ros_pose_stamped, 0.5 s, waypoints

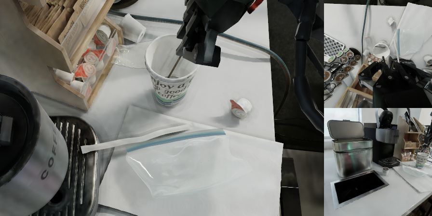R 527 -123 198, 25 -19 -95, -2 98 -20, 21. Camera 543 156 550, 2 -45 -89, -100 -7 1
pose: {position: {x: 0.5273, y: -0.1229, z: 0.1983}, orientation: {x: -0.022, y: 0.987, z: -0.100, w: 0.123}}
gripper: {position: 0.0214}

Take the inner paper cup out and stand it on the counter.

pose: {position: {x: 0.5406, y: -0.1073, z: 0.1426}, orientation: {x: -0.015, y: 0.984, z: -0.103, w: 0.143}}
gripper: {position: 0.0222}
